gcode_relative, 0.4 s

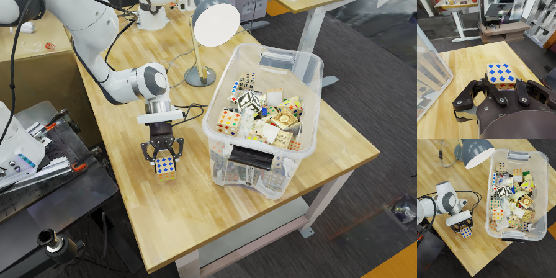R 325 -365 62, -45 -68 -58, -83 55 0, 56. Camera 93 -826 831, 42 46 -78, 74 -68 0

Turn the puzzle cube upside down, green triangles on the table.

G91 G1 X-0.2 Y0.1 Z-25.8 A-1.3 B0.5 C-0.2 S16.3
